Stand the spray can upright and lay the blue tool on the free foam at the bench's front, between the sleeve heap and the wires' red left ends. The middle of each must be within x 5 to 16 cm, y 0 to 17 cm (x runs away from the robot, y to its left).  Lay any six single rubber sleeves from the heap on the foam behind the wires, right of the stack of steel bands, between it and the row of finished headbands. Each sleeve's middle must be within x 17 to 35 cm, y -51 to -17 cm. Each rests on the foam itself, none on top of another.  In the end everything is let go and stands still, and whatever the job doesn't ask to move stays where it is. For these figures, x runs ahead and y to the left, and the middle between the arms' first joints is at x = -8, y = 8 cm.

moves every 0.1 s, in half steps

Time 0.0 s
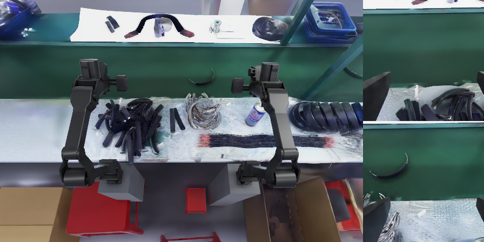C563 R578675386498565576600503501087 L428673388499562578600501500087

R509514484500504500500
R521528468500508500500
R538550443497516499500
R547562427497522499500
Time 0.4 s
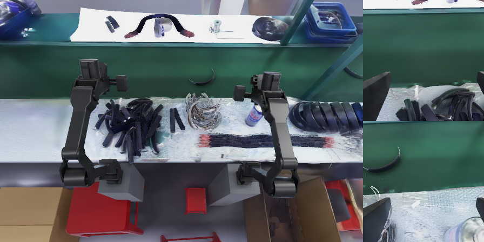C563 R583682378504566575600502493086 L428673388499562578600501500087

R554572416497524499500
R555574414499524498500
R548566423499522498500
R543556435499518498500
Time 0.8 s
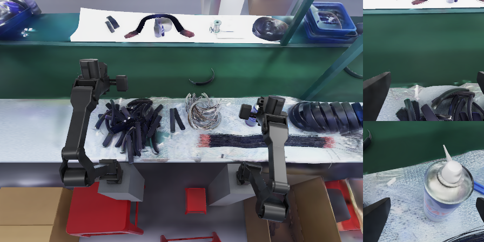C563 R593696362517567573597501477086 L428673388499562578600501500087

R530536456500512500500
R518524473500508500500
R506506487
R503504495
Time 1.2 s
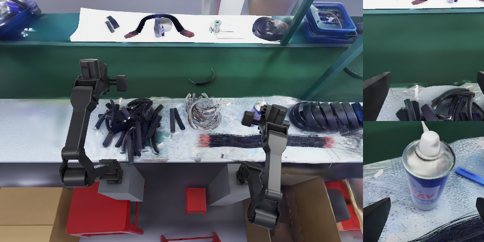C563 R597700357520567572596500472086 L428673388499562578600501500087

hold
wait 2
R504508518
R508516537
R512524549
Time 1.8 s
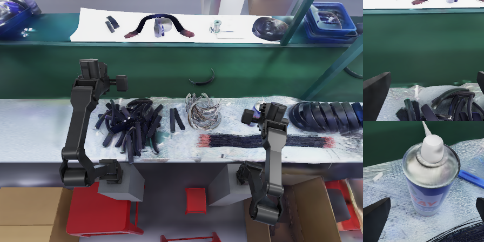C563 R597702361520567572596501473086 L428673388499562578600501500087

R513526551
R513528552498498501500
R513526552
R510522543
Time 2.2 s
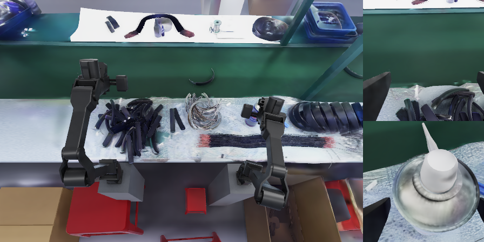C563 R600708371519568571596501473086 L428673388499562578600501500087

R508514535
R504508518500500500463
R503502508500500500463
R500502500500500500477
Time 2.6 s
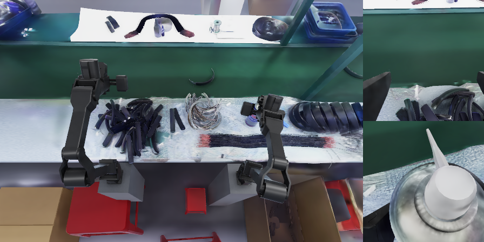C563 R600710375519567571596501473062 L428673388499562578600501500087

R500500500500500500489
R500500500500500500489
R500500500500500500489
R500482500
R500466500
R500448500
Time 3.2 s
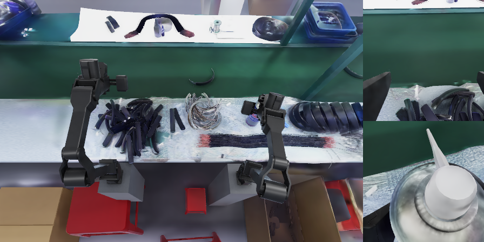C563 R600706374519568571596501473062 L428673388499562578600501500087

R500442500
R500450500
R500464500
R501480502
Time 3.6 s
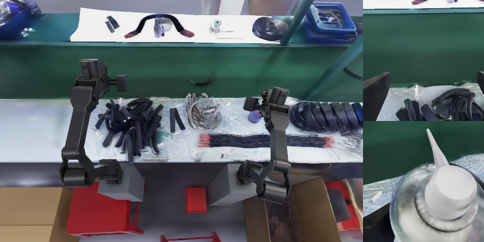C563 R600698374519568571596501473062 L428673388499562578600501500087

R501490502
hold
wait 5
R478500486499490498490
R455502473500482500490
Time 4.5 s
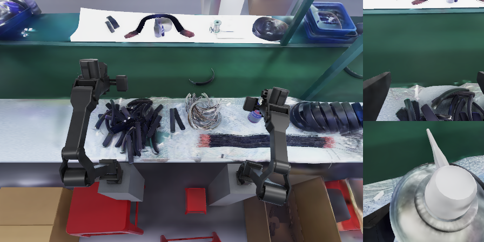C563 R598697373517568572597500477062 L428673388499562578600501500087

R428502455500470500490
R409504442500462500490
R400504435500458500490
R398504435500456500490
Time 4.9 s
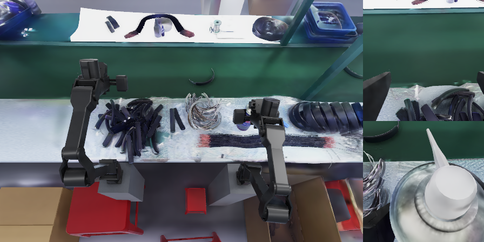C563 R580697361497567574600500503062 L428673388499562578600501500087

R397502440500456500490
R397502440500458500490
R394504443500456500490
R394504447500456500490
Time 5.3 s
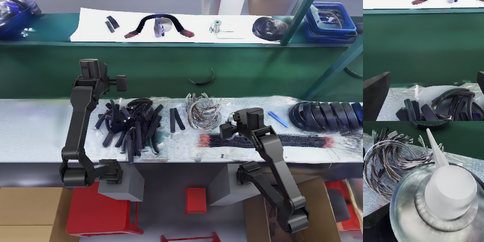C563 R559698350475567569594500534062 L428673388499562578600501500087

R391502452500454500490
R387500454500452500490
R387500460500452500490
R386500462500452500490
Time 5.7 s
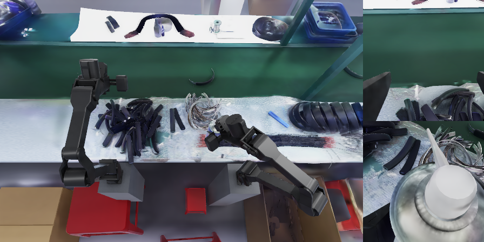C563 R539698341456567559580500560062 L428673388499562578600501500087

R389500464500452500490
R389500464500450500490
R415506472500458500490
R443512481500468500490
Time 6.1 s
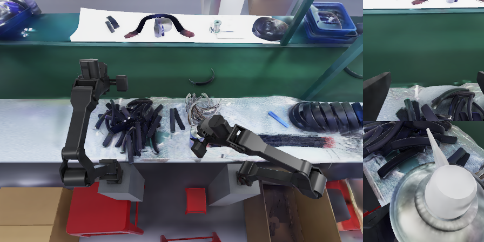C563 R518699334438567540555500584062 L428673388499562578600501500087

R465530489500484500490
R472544493
R484542495
R494532500
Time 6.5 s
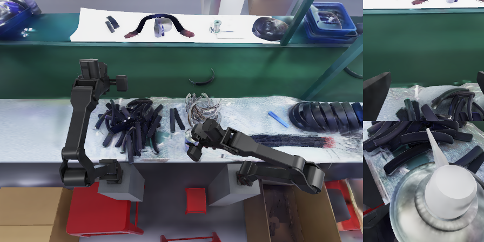C563 R513706333436567537550500586062 L428673388499562578600501500087

R500524500
R500520500
R500512500500500500526
R500506500500500500526
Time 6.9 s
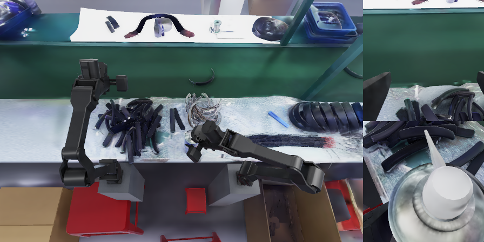C563 R513709333436567537551500586078 L428673388499562578600501500087

R500502500500500500519
hold
hold
hold
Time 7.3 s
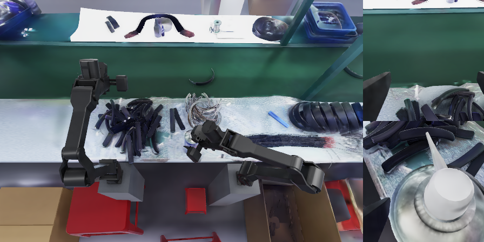C563 R513709333436567537551500586086 L428673388499562578600501500087

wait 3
R500472500
R500444500
R498414501
R498400501
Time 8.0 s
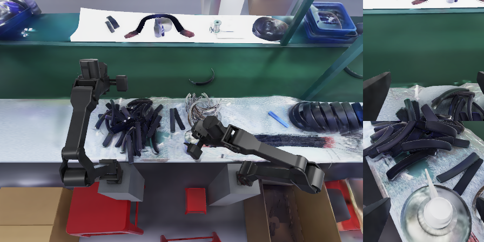C563 R513697333436567537551500586086 L428673388499562578600501500087

R481412513488514502460
R463432523473528503460
R444462536460542505467
R432482544453548505488
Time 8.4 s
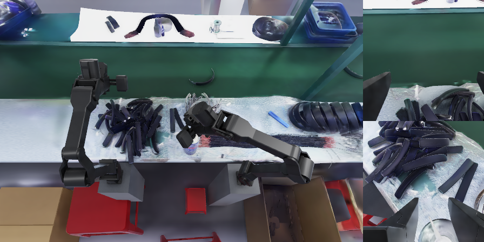C563 R506686337441572537564513576029 L428673388499562578600501500087

R427504546451550506508
R428516543449552507500
R437528538449552507500
R442536534449552505500
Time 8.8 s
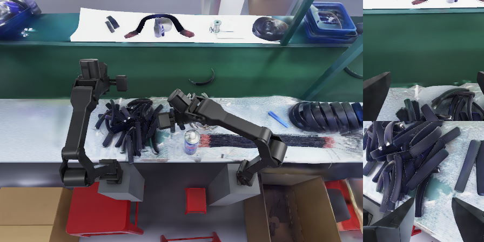C563 R491690347453583530587537533037 L428673388499562578600501500087

R446546533449552505500
R448552532451552506500
R451558529451550506500
R452560527451550506500
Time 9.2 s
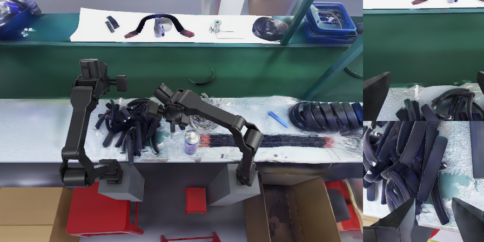C563 R481701354459590517589543486037 L428673388499562578600501500087

R461556522460542505500
R468546517468534505500
R482526508482516502500
R492506503494506502500
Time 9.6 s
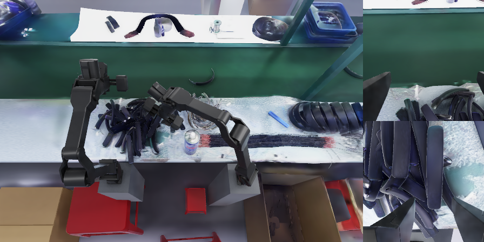C563 R476709357460591508583539460037 L428673388499562578600501500087

hold
hold
hold
hold
R494526502498500494500
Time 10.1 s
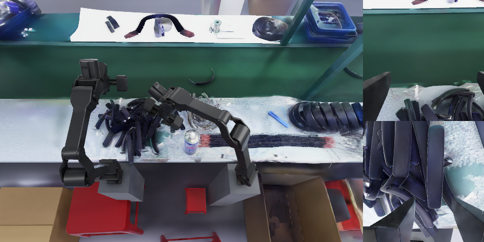C563 R476709357460591508583539461037 L428673388499562578600501500087

R489554504497498491500
R483564506495498491500
R483558506496498493500
R484546503
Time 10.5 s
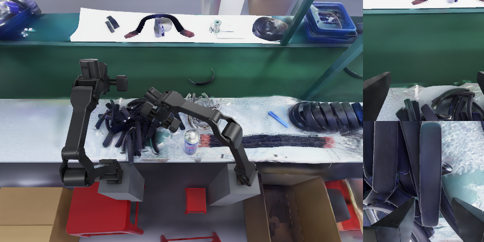C563 R473721358466594505586533460037 L428673388499562578600501500087

R484538503
R486532503
R489526504
R494514500500500500480
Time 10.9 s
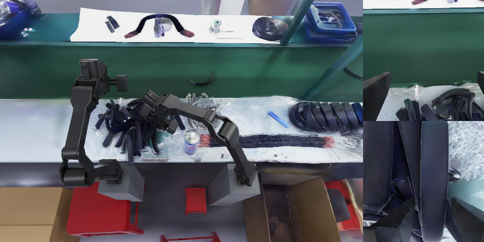C563 R471727358466594505586533461031 L428673388499562578600501500087

R498504501500500500480
R500500500500502500492
hold
hold
